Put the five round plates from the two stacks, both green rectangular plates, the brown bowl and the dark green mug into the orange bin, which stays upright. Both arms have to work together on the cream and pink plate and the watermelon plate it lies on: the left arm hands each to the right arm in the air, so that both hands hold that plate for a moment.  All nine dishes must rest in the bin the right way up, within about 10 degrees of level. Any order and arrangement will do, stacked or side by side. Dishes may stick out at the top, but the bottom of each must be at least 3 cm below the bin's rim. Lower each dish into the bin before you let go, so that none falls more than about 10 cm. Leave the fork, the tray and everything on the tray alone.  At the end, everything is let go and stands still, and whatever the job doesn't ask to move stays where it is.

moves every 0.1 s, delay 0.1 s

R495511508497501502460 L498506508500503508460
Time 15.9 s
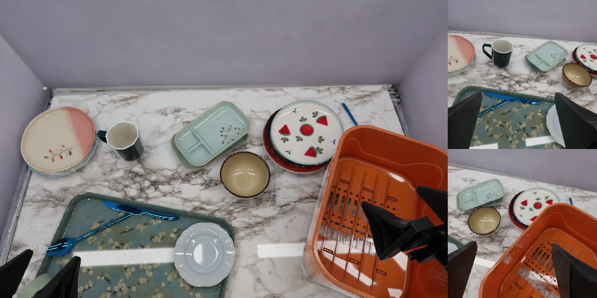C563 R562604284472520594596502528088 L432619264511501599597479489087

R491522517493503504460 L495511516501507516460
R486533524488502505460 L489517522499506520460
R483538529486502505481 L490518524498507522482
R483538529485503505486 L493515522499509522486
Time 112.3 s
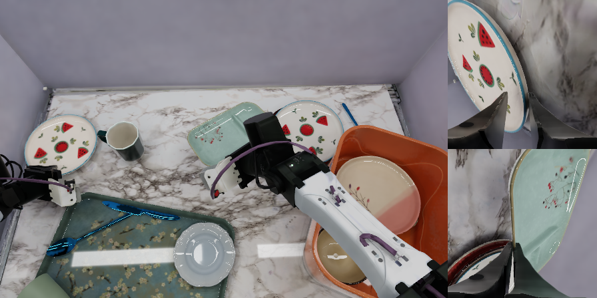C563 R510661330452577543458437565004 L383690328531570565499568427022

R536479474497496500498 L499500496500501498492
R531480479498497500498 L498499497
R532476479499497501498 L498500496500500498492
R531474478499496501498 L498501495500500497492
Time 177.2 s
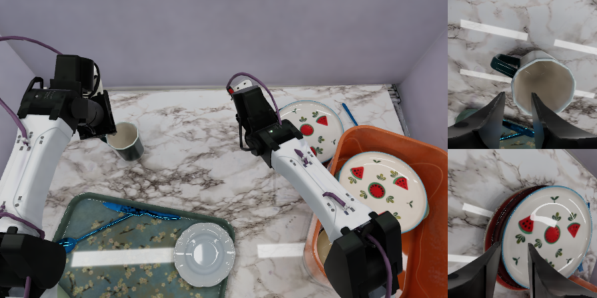C563 R531672352516569571579448532032 L424661344487587548596500527031

R515526483491505493500
R510514488494504495500
R506504492497502497500
R502497498
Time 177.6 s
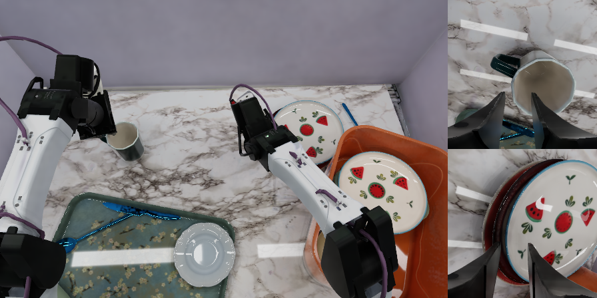C563 R534679347524573564577446533032 L424661344487587548596500527031

R499496500
R498496501
R498496502
R497496502
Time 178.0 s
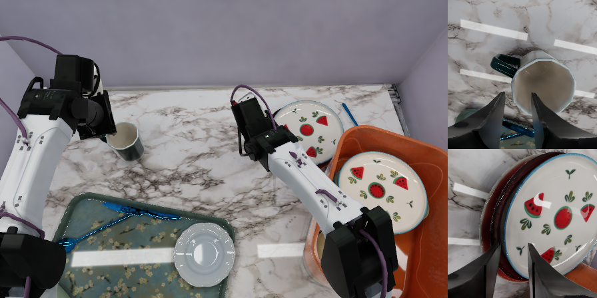C563 R535679347525573564577445532032 L424661344487587548596500527031

R497496502
R498496502
R498496502
R498496502
R498496502
R498496502
R498496502
R498496502
R498497501
R498498501
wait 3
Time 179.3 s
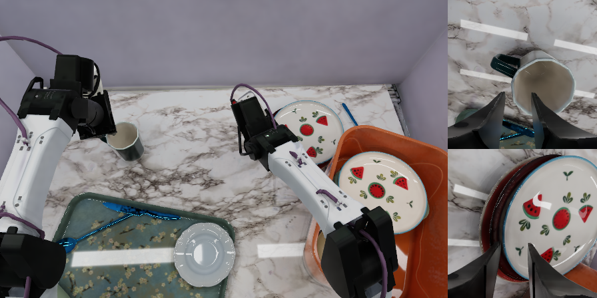C563 R535678347525572564577445532032 L424661344487587548596500527031

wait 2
R499501502
R499502503502500500500
R500505503
R501508502
R502509500
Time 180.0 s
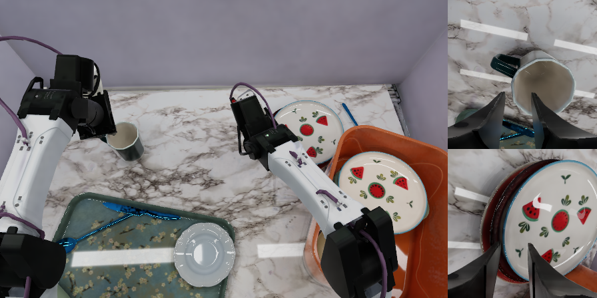C563 R534677349524571566578445531032 L424661344487587548596500527031

R503510498
R504511497
R504510497
R504510497
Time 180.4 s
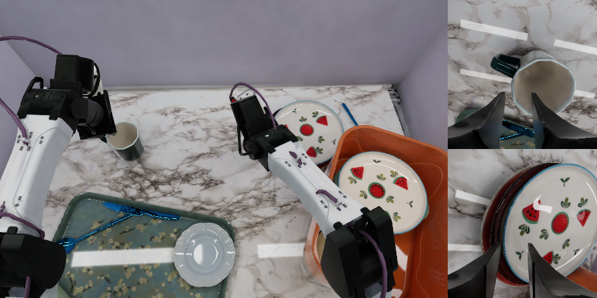C563 R534678349523571567578445531032 L424661344487587548596500527031

R503508497
R503505498
R502502500
hold
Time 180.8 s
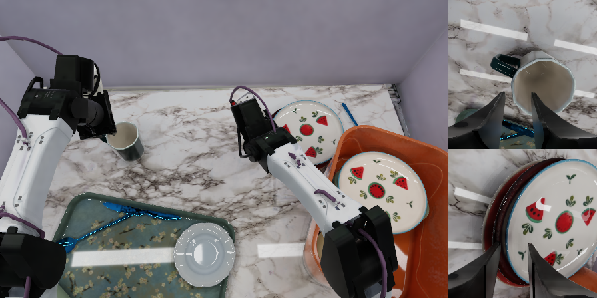C563 R534680348524572566577445532032 L424661344487587548596500527031

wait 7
R502499500
R502500501
R502501502
R503502502
R503503502
R503505502
R503506501
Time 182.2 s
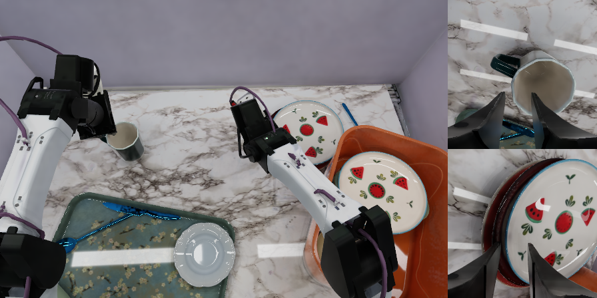C563 R534680348524571566577445531032 L424661344487587548596500527031

R503506500
R503506499
R504505500499500498500
R504504501500500497500
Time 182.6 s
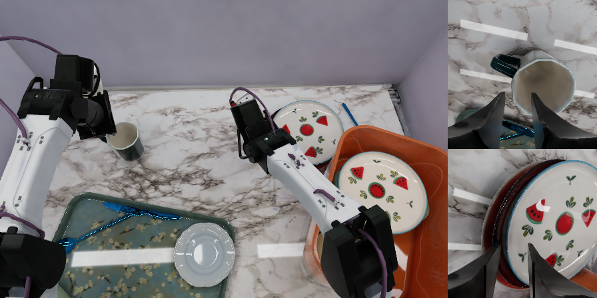C563 R534680349524571566577444531032 L424661344487587548596500527031

R505504501500500496500
R505504501500500496500
R504505500500500496500
R504506500500500496500
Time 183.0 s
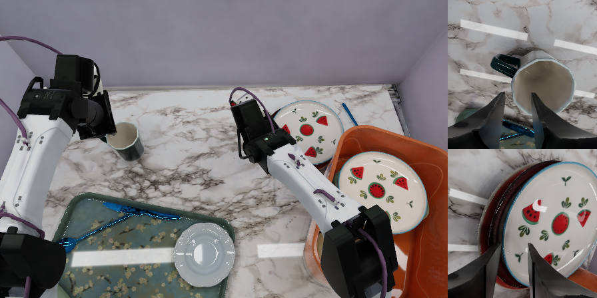C563 R535680349526569567575442531032 L424661344487587548596500527031

R504507499500500496500
R504507499500501496500
R503506500501501496500
R502504501501501496500
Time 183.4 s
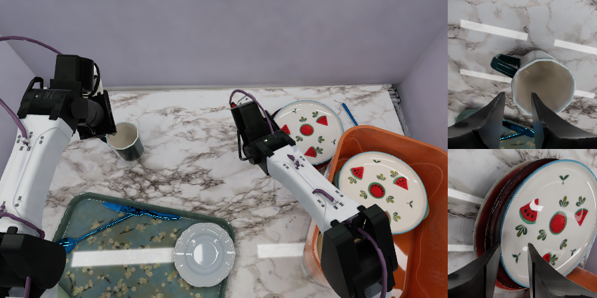C563 R536680349529568568573439530032 L424661344487587548596500527031

R503505501501500496500
R503507500501500495500
R503508500501500495500
R502507500501500495500
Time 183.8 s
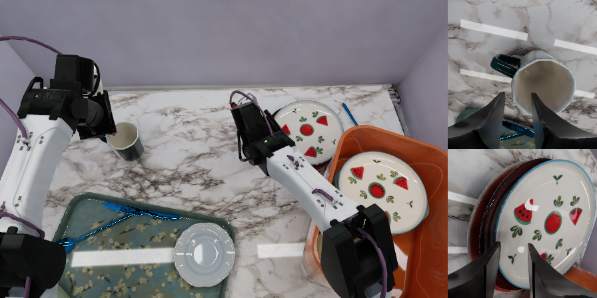C563 R538680350532565569571436528032 L424661344487587548596500527031

R501505501501500495500
R500505501501500495500
R500507500501500495500
R499508499501500495500
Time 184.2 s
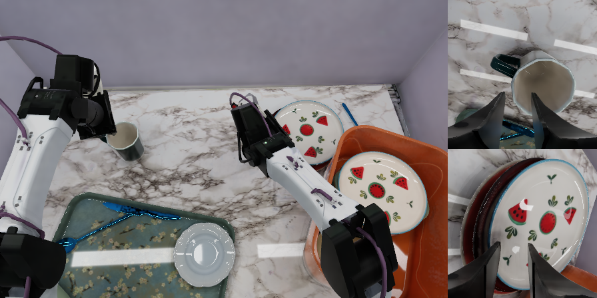C563 R539679351534562570569433526032 L424661344487587548596500527031

R499509498501499495500
R498508498500499495500
R498508499501499495500
R497505500501500495500
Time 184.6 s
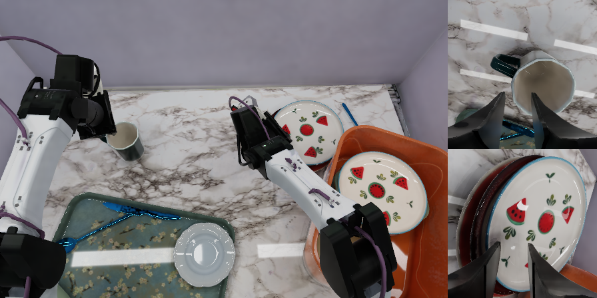C563 R540680350537560571566429526032 L424661344487587548596500527031

R497507499501500495500
R497509498500499495500
R497509498499499497500
R497509498
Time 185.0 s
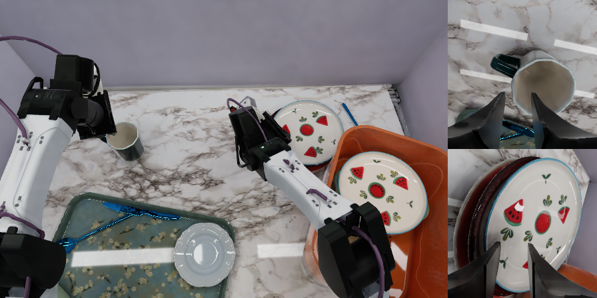C563 R540680351539558572563427525032 L424661344487587548596500527031

R496507498
R497507498
R497507498
R496507498
R497507498
R497505498
